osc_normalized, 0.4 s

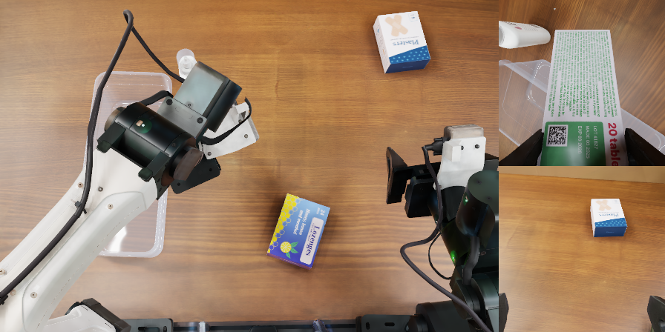R 252 -227 203, 87 6 -49, 7 -100 0, 96. L 268 117 195, 37 3 -93, -85 -39 -35, 50. Camera 6 38 904, 31 -2 -95, -2 -100 1

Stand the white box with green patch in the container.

[0.000, 0.000, 0.000, 0.000, 0.000, 0.000, -1.00, -0.092, 0.200, 0.089, 0.259, 0.094, -0.146, 0.00]
